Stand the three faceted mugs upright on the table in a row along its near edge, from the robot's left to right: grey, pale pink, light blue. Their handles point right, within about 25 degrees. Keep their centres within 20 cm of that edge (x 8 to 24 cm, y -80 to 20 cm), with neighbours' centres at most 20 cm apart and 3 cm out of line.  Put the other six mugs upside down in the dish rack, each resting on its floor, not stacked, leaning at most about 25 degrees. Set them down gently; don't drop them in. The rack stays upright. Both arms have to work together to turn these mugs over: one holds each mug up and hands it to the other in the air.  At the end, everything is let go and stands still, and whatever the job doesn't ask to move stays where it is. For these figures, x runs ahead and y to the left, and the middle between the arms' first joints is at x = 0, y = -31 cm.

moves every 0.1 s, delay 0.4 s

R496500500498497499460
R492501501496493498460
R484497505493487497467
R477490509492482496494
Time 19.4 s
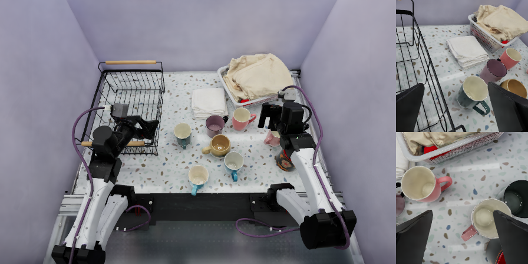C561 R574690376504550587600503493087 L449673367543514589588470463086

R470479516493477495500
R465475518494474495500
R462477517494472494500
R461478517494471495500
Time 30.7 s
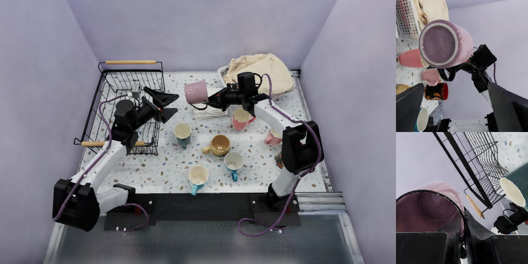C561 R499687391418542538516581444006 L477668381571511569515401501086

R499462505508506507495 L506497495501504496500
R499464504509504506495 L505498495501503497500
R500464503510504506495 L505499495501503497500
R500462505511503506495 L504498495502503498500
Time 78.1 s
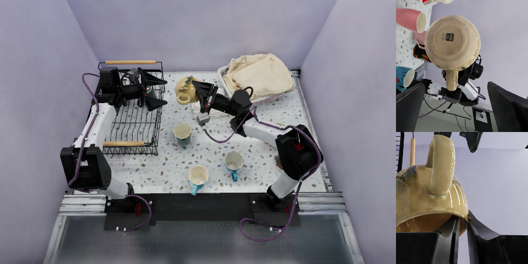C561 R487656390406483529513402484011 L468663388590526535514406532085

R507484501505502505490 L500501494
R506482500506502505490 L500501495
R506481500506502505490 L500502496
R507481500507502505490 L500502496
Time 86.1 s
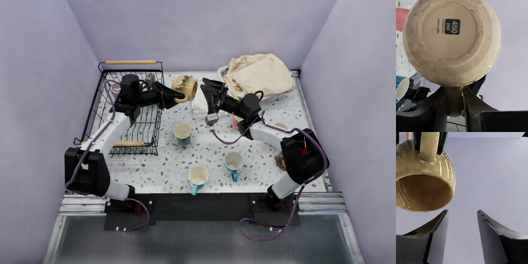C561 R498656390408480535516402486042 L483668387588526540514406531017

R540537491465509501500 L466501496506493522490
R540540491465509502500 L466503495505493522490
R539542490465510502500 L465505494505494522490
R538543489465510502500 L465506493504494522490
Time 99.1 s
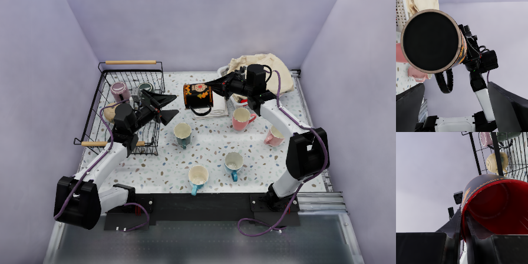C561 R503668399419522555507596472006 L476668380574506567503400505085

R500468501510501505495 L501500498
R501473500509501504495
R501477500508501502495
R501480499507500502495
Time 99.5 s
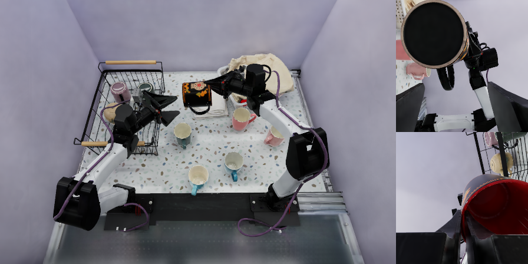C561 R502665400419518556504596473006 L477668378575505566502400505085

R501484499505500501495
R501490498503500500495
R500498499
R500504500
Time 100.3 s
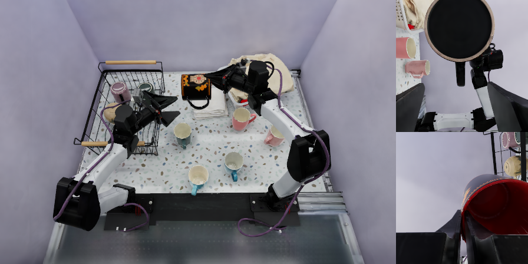C561 R502656400419509558499599483006 L478667377576505565502400505085

R500507501
R500506501
R500505501
R500504501
R500503501
R500503501
R500502501
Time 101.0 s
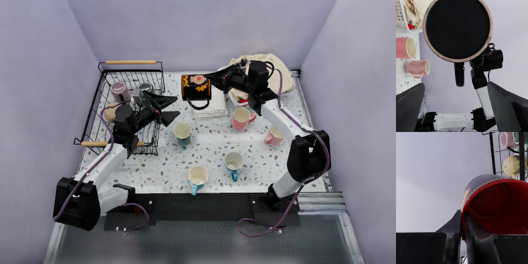C561 R502657400419510558500598482006 L478667377576505565502400505085

R500502501
R500502501
R500502501
R500502501
R500502501
R500502501
R500502501
R500502501
R500502501 L502499503500498500500
R500502501 L504498507500496500500
R500502501 L512497511500495499500
R500502501 L518495514501493499500
L526491516501494499500
L529485517503493498500
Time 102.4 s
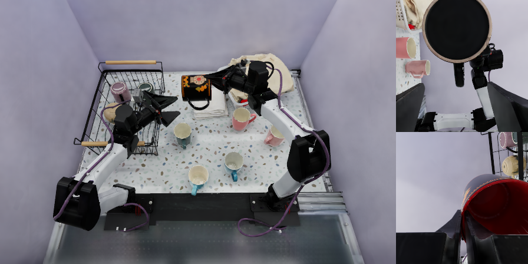C561 R502657400419511558500598482006 L478668378576505565502400506085

L529481517504494497472
L527482515504494497472
L516483513503495497480
L514482512503495497500
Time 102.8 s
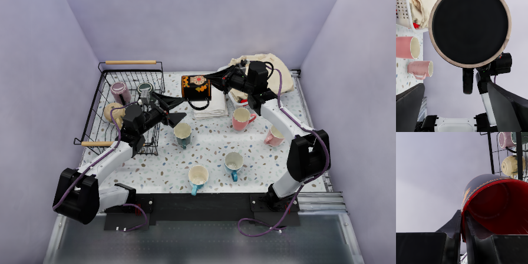C561 R502658400419511558500598482006 L485672379575509565503400509085

L513482511504496497500
L514483509503497497500
L514485507503498497500
L511484507503498497500
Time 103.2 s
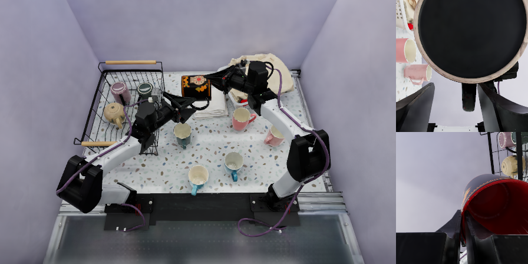C561 R502658400419511558500598482006 L494672382574509567504400509058

L510483506503498497500
L510483506503498497500
L507484506503498497500
L507485505502498497500
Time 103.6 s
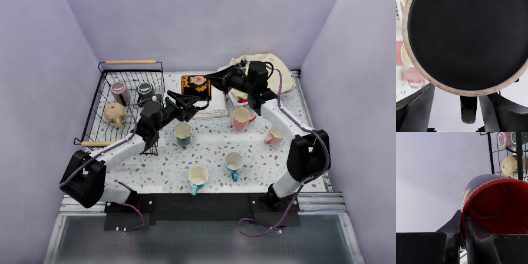C561 R502658400419511558500598482006 L499672383574509567504400509058

L507486505502498497500
L506486505502498497500
L504487505502498497500
L501486505502498497500
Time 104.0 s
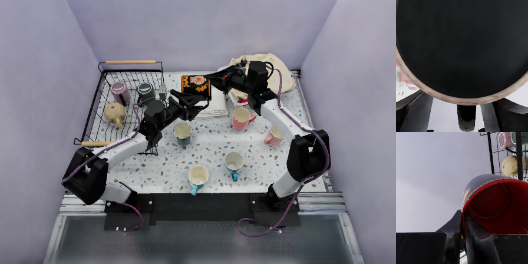C561 R502658400419511558500598482006 L501671384574508567504400508058

L500486505502498497500
L500486505502498498500
L500486504502498498500
L500488504501498498460
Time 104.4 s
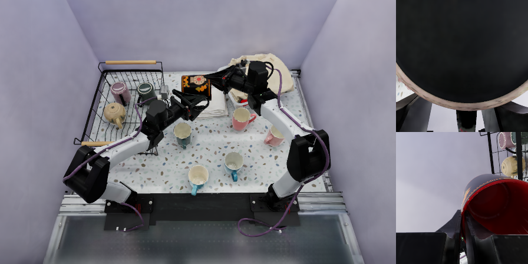C561 R502658400420511558500598482006 L503671384574508567504400508058

L500494502500499499460
L500500500499499500460
R498501497 L498503501499499500479
R498502497 L498501501500499500486
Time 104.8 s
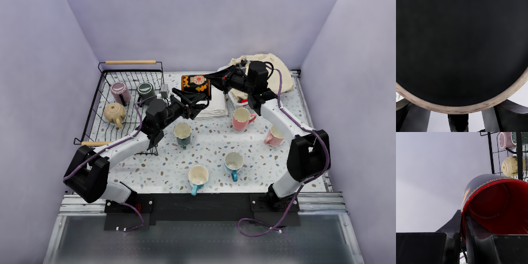C561 R502658401420511558500598482006 L503668385573505568502400506046

R498503497 L498501501500499500487
R498503497 L499501501500499500487
R498502497 L499501500500499500487
R498502497 L499501501
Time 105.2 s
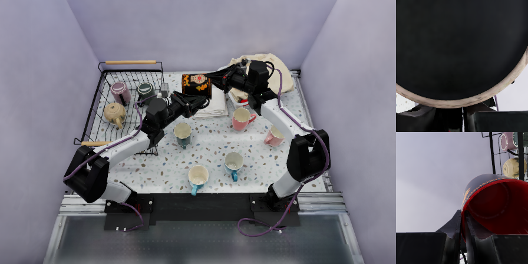C561 R502657401420510559499599483006 L503667385574505567501400506013

R498502497 L498502501
R498502497 L498502501
R498502497 L498501501
R498502497
R498502498
R498502498
R498501498
R498500498
R498500498
R499500498
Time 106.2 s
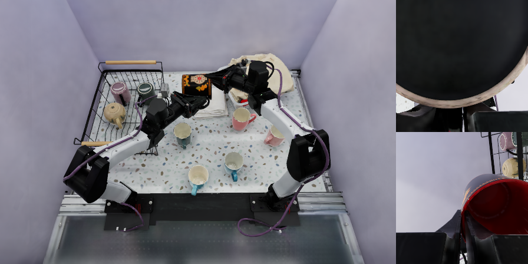C561 R502657401420510559500598482006 L504668384574505567501400507013

R499500498
R499500498
R499500498
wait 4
R499500499500499500540
R499500499500499500540
R500500499500499500540
R505501505500502500519 L503491497502503498490
R505501505500502500515 L503489497502503497490
R504501505500502500508 L503487497502503497490
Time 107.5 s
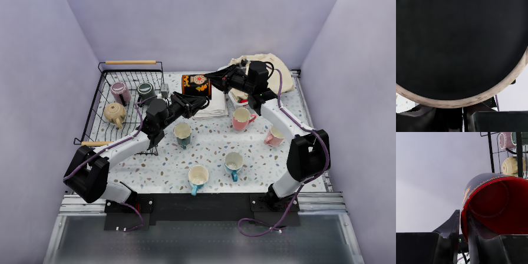C561 R501657399418510557500598482043 L503670385572508569503400508013

R504502505 L503486497503503496490
R504502505 L503486497503503496490
R504502505 L503486498503503496490
R504502505 L503486498503502496490
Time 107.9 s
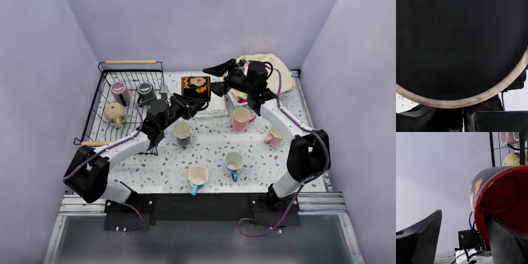C561 R501657399418510556500598483061 L503671385572510569505401509013

R504502505 L503486498503502496490
R507504504 L500490496503503499490
R510506502499501499500 L497493495503505502490
R520513503495502496480 L486498494503506508490
R530521504492505493480 L475501494505507514490
R535531503487508488486 L463502494507507521490
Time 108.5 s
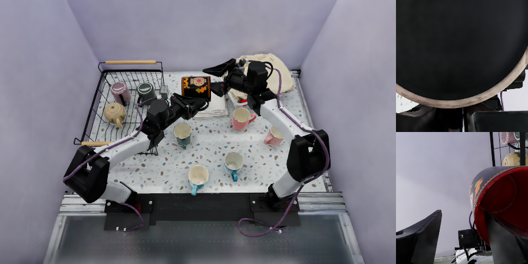C561 R501657399418510556500599483061 L503671385572509568504401509013

R535537501484510484500 L457503494508507525490
R524536499486508486500 L469503492507506521490
R522539499485508484500 L469507491506507522490
R523538499485509482500 L468513489505507524490
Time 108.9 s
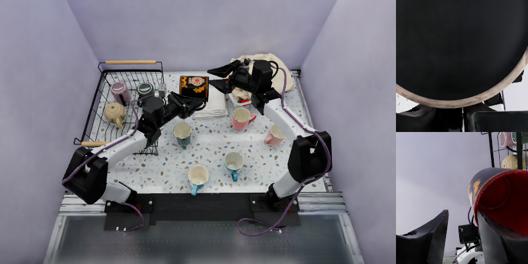C561 R508657401420512559501598480042 L497671385575513565511401506013

R521532500487508483500 L473515489502507521490
R524531498487509481500 L466513491503505523490
R526533496486509480500 L463513490504506524490
R523531496487508482500 L471511489503507520490
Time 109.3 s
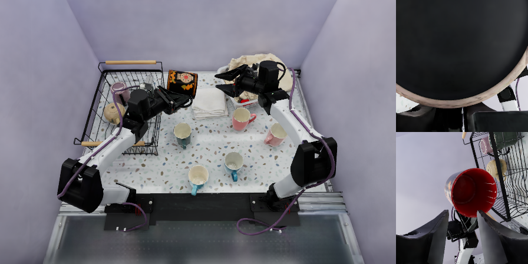C561 R514664399425526560509595470042 L487669387573519565527404498013

R526535494485508481500 L467512488504507522490
R529538492484509479500 L466515486503508524490
R524533493486507482500 L475513484501508520490
R527536491485507480500 L469514486502508522490
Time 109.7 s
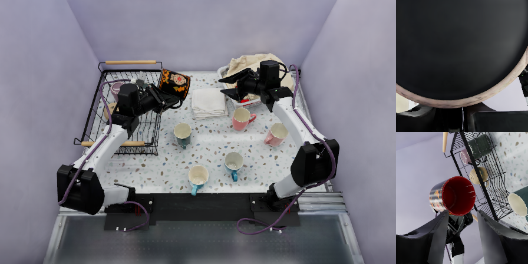C561 R520671398435545561520588457042 L474672388569531565547412493013

R530539490482508479500 L467516485502509523490
R534542488480509476500 L460518485502510526490
R536546486478509475500 L455520487502510528490
R530542487481507479500 L470520486499510521490
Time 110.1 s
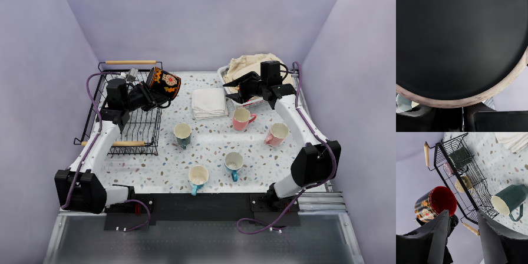C561 R525676396444557560527581448042 L465673389564539566560421488013

R530542485480507479500 L473525486497511521490
R531540484480507478500 L471528485495510521490
R527534487483506481500 L475525486495509518490
R528535485481506480500 L469522488496508519490
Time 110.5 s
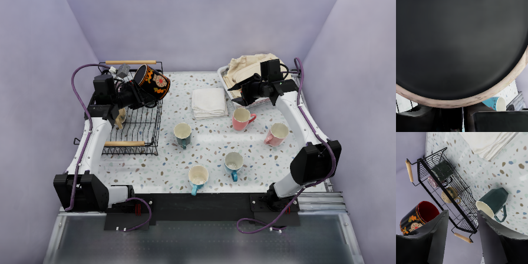C561 R532681394458571556535570437042 L451673390556547569577439480013

R530536482480507479500 L467522489496508521490
R527532484482506481500 L472521489495507518490
R529534482480507479500 L468526491495506520490
R528535480479507478500 L467530490494506521490
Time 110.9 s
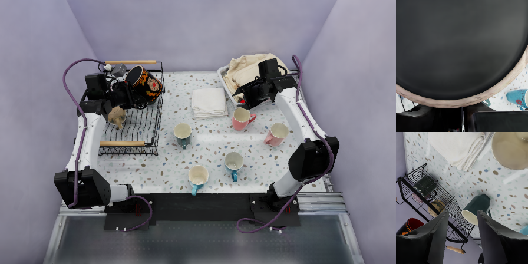C561 R538687391472583549539556427042 L442677390549555568586456474013

R524530483482506481500 L475527489493506517490
R523532481481506480500 L476530490492506517490
R522531481481506480500 L482530491491507517490
R521528483481506481500 L485530490490508515490
